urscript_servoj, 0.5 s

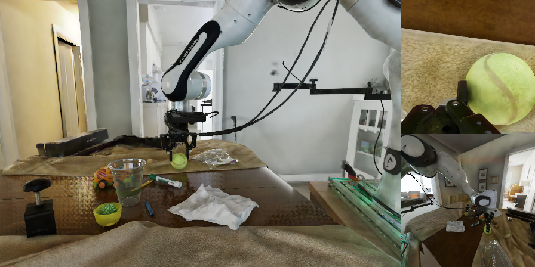R joints -7 41 -17 -99 16 137 30, 617 -252 49, -1 1 -100, 88 48 0, 62. Camera 405 545 282, 16 -97 -17, -99 -16 0
servoj([-0.1204, 0.7213, -0.3011, -1.7201, 0.2725, 2.3826, 0.5295])
rq_move(74)

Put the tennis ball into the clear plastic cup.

servoj([-0.0906, 0.6470, -0.3178, -1.7338, 0.2405, 2.3247, 0.5418])
rq_move(125)
